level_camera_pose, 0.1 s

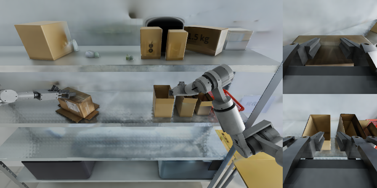R 205 440 662, 0 62 78, 100 0 0, 33. L -483 502 770, 47 43 77, 86 -1 -51, 51. Base. Camera 652, 0 55 83, 100 0 0
R551610415500562578600500500033 L379626442547543577586499449051 B500500500

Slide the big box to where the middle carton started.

R551610415500562578600500500034 L382622435548544576585497448052
